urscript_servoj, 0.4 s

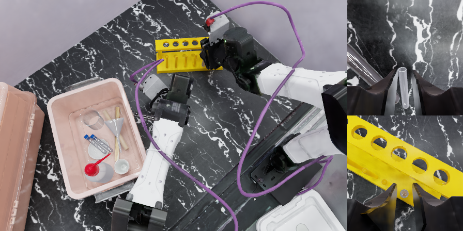R joints -8 89 39 20 1 0, 411 -360 90, 86 -13 -49, -14 -99 2, 23. L joints -56 148 132 -50 -15 -59, 340 -164 20, 43 -17 -88, 6 -97 22, 23. Camera 152 6 776, 23 -20 -95, -66 -76 1
servoj([-0.1329, 1.5508, 0.6815, 0.3542, 0.0141, -0.0018]) # right
rq_move(190) # right
servoj([-0.9730, 2.5861, 2.3062, -0.8774, -0.2638, -1.0259]) # left
rq_move(192) # left

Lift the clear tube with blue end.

rq_move(191) # right
servoj([-0.9776, 2.5762, 2.2906, -0.8582, -0.2653, -1.0305]) # left
rq_move(194) # left
